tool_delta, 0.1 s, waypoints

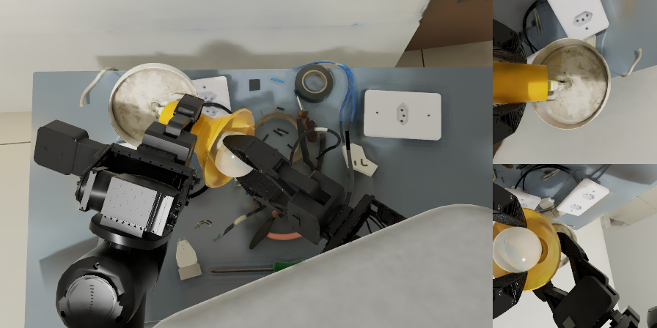R -20 736 215, -78 24 58, -10 -96 27, 59. L -78 758 261, 13 79 60, 29 -60 74, 51. Camera 908, 0 96 26, 100 0 0

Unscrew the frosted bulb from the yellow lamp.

R499501497500500433459 L500499500500500500459
